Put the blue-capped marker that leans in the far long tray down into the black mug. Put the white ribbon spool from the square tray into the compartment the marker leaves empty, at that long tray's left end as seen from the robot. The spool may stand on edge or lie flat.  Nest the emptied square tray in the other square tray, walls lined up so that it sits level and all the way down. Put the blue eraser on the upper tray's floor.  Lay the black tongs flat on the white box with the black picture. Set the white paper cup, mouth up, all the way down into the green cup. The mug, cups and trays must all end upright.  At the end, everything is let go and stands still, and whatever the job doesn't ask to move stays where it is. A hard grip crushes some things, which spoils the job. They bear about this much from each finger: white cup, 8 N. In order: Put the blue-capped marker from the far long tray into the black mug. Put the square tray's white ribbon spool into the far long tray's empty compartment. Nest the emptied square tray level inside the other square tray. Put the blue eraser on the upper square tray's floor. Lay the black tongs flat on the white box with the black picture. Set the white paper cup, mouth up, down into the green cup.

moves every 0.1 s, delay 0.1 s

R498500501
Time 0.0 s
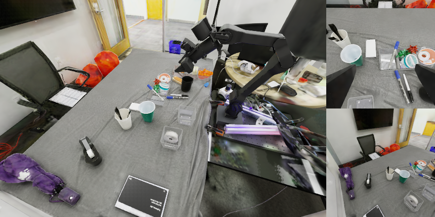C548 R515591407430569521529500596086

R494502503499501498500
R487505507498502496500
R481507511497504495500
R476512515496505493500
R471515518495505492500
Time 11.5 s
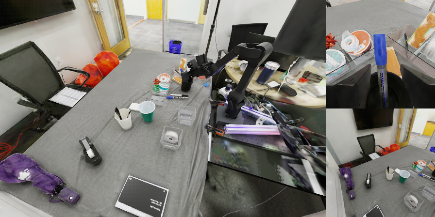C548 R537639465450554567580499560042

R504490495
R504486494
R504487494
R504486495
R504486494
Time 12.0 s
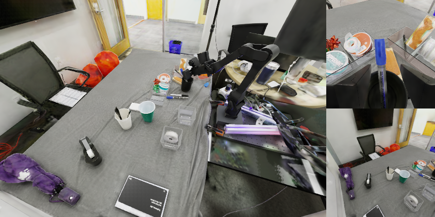C548 R539635463450554567580499560042

R504486494
R504488495
R502493497
R500497499
hold
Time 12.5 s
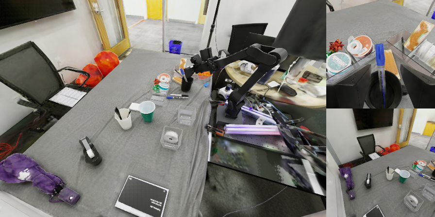C548 R540629461450554567580499560042

hold
R497500498499499499500
R487502493497497499500
R475505486493494499500
R463508477490491498500
R454510468487489497500
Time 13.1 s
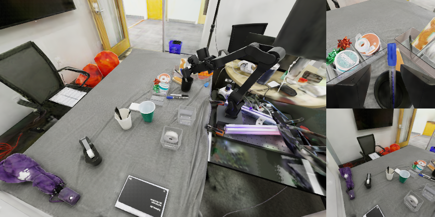C548 R534630457447559561576502565042

R447512456485487495500
R445513445483486492500
R446514434483485490500
R449514423483485488500
R457514415484485486500
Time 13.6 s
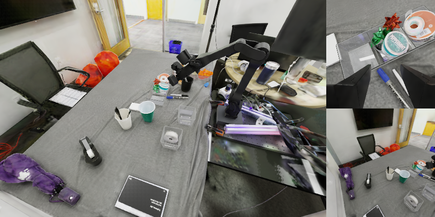C548 R508636430445578530560512579042

R466513407486485483500
R477512403488485482500
R488511402491486481500
R499510405494487481500
R509508411497488481500
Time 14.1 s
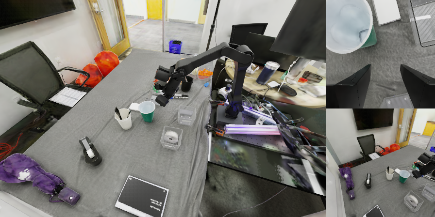C548 R497642384468595501543513589042

R516506419499488482500
R520504431501490484500
R521502441502491487500
R521502453502493490500
R517501467502495493500
